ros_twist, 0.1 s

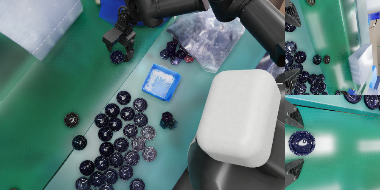R 520 -99 -14, 1 46 -89, 100 -2 0, 72. L 259 439 202, 74 -33 -59, -38 -92 3, 92. Camera 219 119 1098, 9 -13 -99, -81 -59 0

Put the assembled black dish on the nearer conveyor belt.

right_twist: {linear: {x: 0.001, y: -0.006, z: 0.153}, angular: {x: 0.00, y: 0.00, z: 0.00}}
right_gripper: {position: 0.073}
left_twist: {linear: {x: 0.000, y: 0.000, z: 0.000}, angular: {x: 0.00, y: 0.00, z: 0.00}}
left_gripper: {position: 0.092}
